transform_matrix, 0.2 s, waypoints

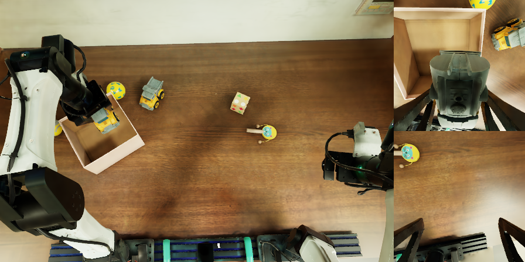R 194 -353 196, 26 -14 -96, -15 -98 10, 95. L 368 287 186, 8 -10 -99, 55 -83 12, 56. Camera 71 25 792, 36 -1 -93, -3 -100 0
right matrix: 0.953 -0.154 0.262 0.194 -0.121 -0.983 -0.136 -0.353 0.278 0.098 -0.956 0.196; gripper: 0.095
left matrix: 0.834 0.547 0.077 0.368 0.552 -0.828 -0.098 0.287 0.011 0.124 -0.992 0.186; gripper: 0.056

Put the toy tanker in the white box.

right matrix: 0.953 -0.152 0.262 0.194 -0.120 -0.984 -0.135 -0.353 0.279 0.097 -0.955 0.196
left matrix: 0.835 0.548 0.047 0.360 0.550 -0.829 -0.103 0.281 -0.017 0.111 -0.994 0.160; gripper: 0.015
